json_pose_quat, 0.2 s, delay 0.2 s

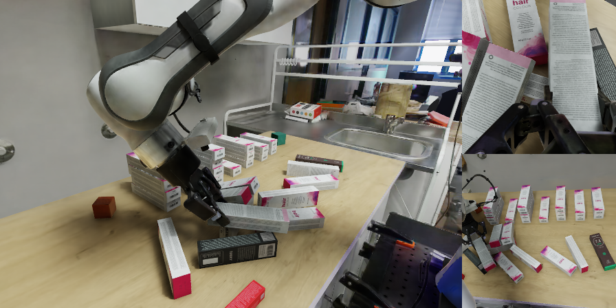R 433 245 65, -51 -40 -76, -61 79 -1, 45. Camera 135 569 365, 62 -70 -35, -75 -66 2
{"arm": {"position": [0.433, 0.245, 0.065], "rotation": [0.325, 0.304, -0.888, 0.115], "gripper": 0.045}}

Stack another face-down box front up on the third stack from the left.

{"arm": {"position": [0.424, 0.240, 0.129], "rotation": [0.286, 0.348, -0.889, 0.082], "gripper": 0.006}}
